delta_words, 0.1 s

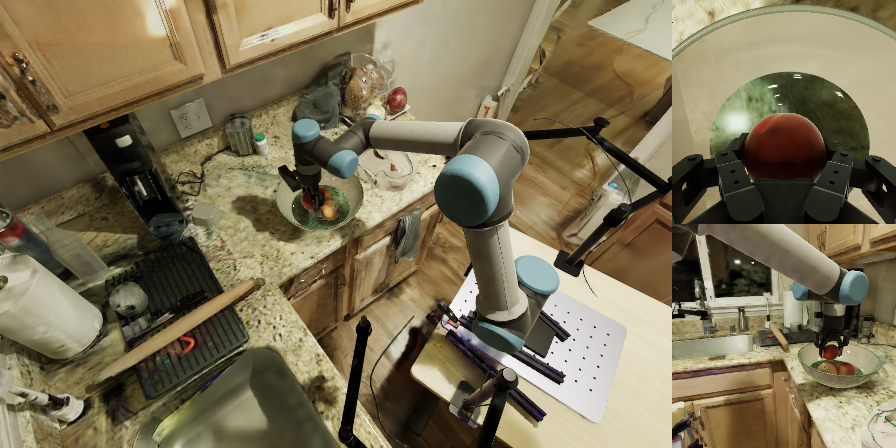R -80 926 772, 1 100 -1, -54 1 84, 60. Camera 1017, 0 81 59, 100 0 0

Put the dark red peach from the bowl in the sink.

R left 4 up 54 near 14 tipaway 0 close 1
